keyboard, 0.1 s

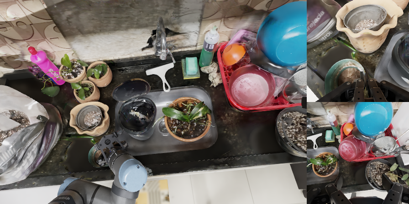R 386 481 208, 4 89 45, 100 -3 -3, 87. L -240 812 167, -48 78 41, 77 15 62, 7. Camera 895, -6 91 41, 100 7 0

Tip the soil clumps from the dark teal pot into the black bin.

L> z19
